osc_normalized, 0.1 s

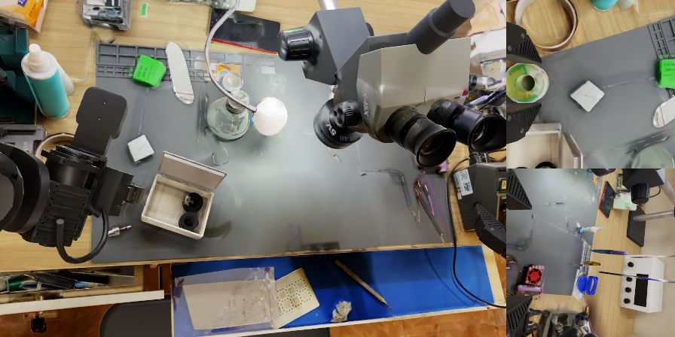R 262 -341 177, 78 22 -59, 26 -97 -1, 100. L 322 244 35, 24 -9 -97, -35 -94 0, 49. Camera 155 207 719, 26 -27 -93, -7 -96 26

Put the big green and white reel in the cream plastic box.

[0.000, 0.000, 0.000, 0.000, 0.000, 0.000, -0.86, 0.002, 0.001, -0.005, 0.000, -0.005, 0.001, 0.22]
